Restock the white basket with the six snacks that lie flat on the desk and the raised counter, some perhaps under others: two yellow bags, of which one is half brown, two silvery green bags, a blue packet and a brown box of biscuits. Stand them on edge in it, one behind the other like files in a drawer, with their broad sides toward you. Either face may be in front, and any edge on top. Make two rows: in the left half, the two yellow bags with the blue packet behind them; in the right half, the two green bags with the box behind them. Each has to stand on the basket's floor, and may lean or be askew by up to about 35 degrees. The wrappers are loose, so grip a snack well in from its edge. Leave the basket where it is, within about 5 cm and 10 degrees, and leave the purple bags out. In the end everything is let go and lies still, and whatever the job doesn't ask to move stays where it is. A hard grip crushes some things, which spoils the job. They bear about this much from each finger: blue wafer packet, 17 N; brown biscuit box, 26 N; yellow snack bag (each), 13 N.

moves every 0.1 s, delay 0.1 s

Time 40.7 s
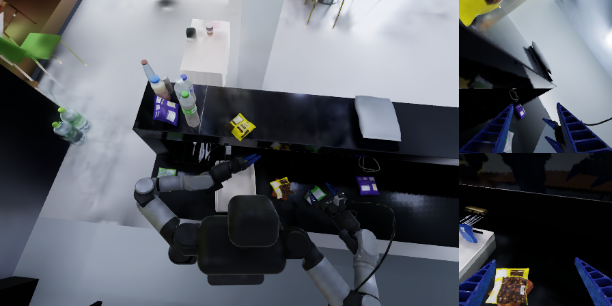C568 R619745300465528589593503536103e614695184 L540718333589494546522419445061e413712286

L485490497533506523500e489461489
L487495501524503518500e492472490
L491497502514502511500e495484493
L496498501505501504500e498494497
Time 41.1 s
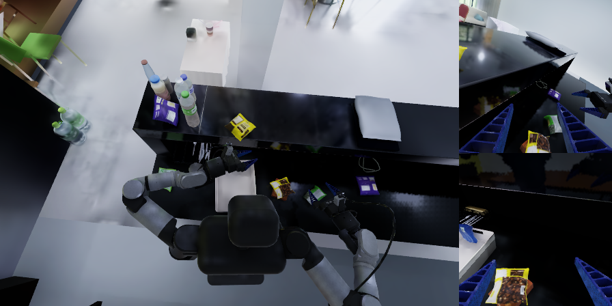C568 R619745300465528589593503536103e614695184 L535715331593504537536462415061e409697282

L498499502
hold
hold
hold
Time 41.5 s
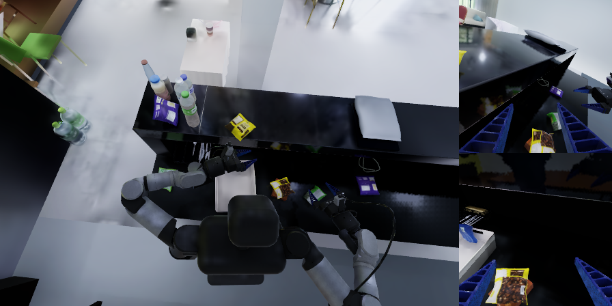C568 R619745300465528589593503536103e614695184 L535715331593504537536463414061e409695282

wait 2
L500500501503501502500e500500500
L500498501512503507500e501496500
L500496503524507515500e502489500
L497495508534509523500e503483500
L490494517541509528500e504479498
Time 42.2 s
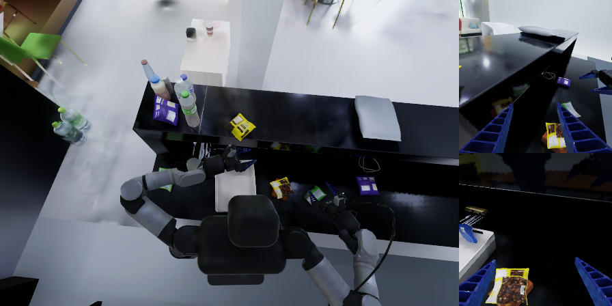C568 R619745300465528589593503536103e614695184 L535715332594511532533491406061e409693281

L482492525545509532500e504476497
L473490534547508536500e504475495
L464485543546505537500e504475494
L457479547541502537500e504477493
